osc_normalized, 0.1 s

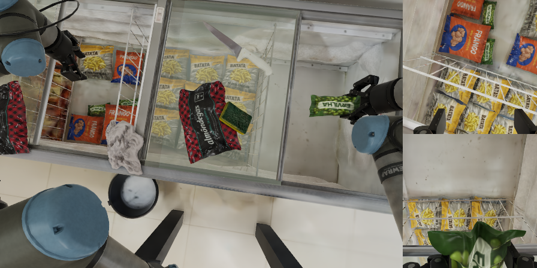R 668 -281 604, -1 27 -96, -100 -1 1, 56. L 695 560 595, -10 -3 -99, 94 31 -11, 77. Camera 462 83 1343, 9 7 -99, 14 -99 -6

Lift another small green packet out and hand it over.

[0.033, -0.035, -0.172, 0.015, 0.017, -0.001, 0.64, 0.014, 0.059, -0.114, 0.015, 0.006, 0.009, -0.73]
